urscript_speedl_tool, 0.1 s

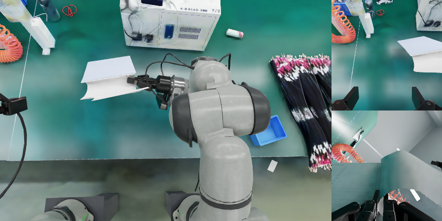R -80 801 366, -98 -22 1, 15 -70 -70, 11. L -366 546 181, -1 86 50, 100 0 3, 88. Camera 1047, 8 96 29, 100 -8 0

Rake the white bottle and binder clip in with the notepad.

speedl(in_tool([-0.009, -0.002, 0.000, 0.00, 0.00, 0.00]), a=5) # right
rq_move(255) # right
speedl(in_tool([0.000, 0.000, 0.000, 0.00, 0.00, 0.00]), a=5) # left
rq_move(0) # left
